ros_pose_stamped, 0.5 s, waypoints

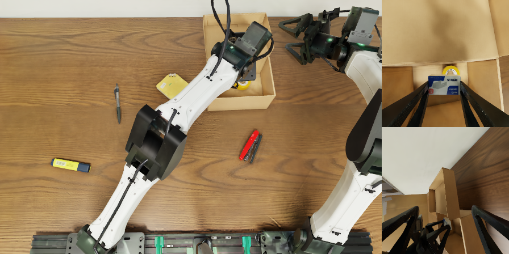R 565 -247 156, 60 67 -43, -12 -46 -88, 90. L 488 -109 96, 46 -17 -87, -4 -98 17, 52. Camera 66 34 789, 33 -1 -94, -1 -100 0
right_pose: {position: {x: 0.5648, y: -0.2472, z: 0.1564}, orientation: {x: -0.817, y: 0.215, z: -0.245, w: 0.476}}
right_gripper: {position: 0.0896}
left_pose: {position: {x: 0.4881, y: -0.1094, z: 0.0959}, orientation: {x: 0.967, y: -0.001, z: 0.237, w: 0.090}}
left_gripper: {position: 0.0519}

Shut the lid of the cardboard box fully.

right_pose: {position: {x: 0.6046, y: -0.2410, z: 0.1240}, orientation: {x: -0.730, y: 0.201, z: -0.159, w: 0.634}}
right_gripper: {position: 0.0906}
left_pose: {position: {x: 0.4908, y: -0.1114, z: 0.0452}, orientation: {x: 0.970, y: -0.001, z: 0.231, w: 0.072}}
left_gripper: {position: 0.0111}
